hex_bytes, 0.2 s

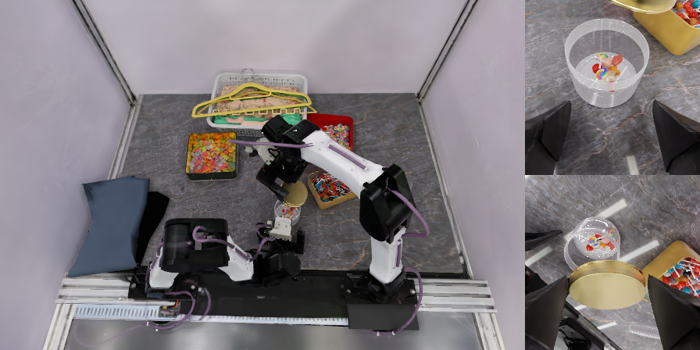R 37 854 452, -23 97 7, 53 7 84, 82. L 30 954 363, 25 21 95, 97 -8 -24, 84. Camera 989, -4 87 50, 100 4 0

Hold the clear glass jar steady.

8008008008008008002E67AD80481583682C83F000
